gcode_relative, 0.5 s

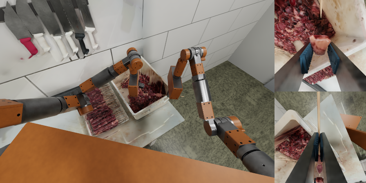R 497 -101 215, 0 0 -100, -99 -12 0, 2. L 474 105 207, 0 -4 -100, -99 -14 1, 28. Base. Head 12 54. Camera 60 11 810, 57 11 -81, 20 -98 1

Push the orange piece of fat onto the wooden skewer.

T1 G91 G1 X0.0 Y0.0 Z0.0 A0.0 B0.0 C0.0 S0.0
T2 G91 G1 X-0.3 Y-9.1 Z-0.7 A-0.1 B0.1 C-0.3 S21.3
